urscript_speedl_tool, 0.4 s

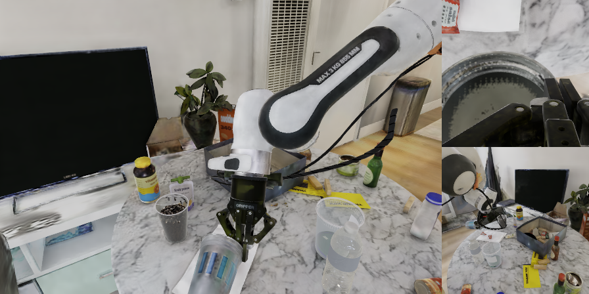R 35 440 378, -11 85 -51, 93 -10 -37, 6. Camera 584, -1 44 90, 100 2 0

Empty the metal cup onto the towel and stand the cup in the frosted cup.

speedl(in_tool([-0.011, 0.018, -0.084, 0.06, 0.56, 0.46]), a=5)
rq_move(255)
